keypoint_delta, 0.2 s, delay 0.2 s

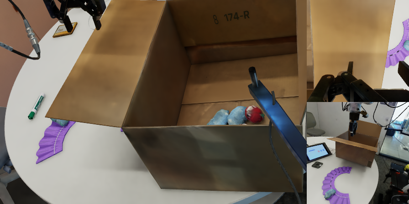R -372 493 818, -15 99 -8, -97 -13 21, 74. Camera 871, -26 67 69, 93 36 0

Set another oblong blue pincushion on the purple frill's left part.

R553498480483497476499498499
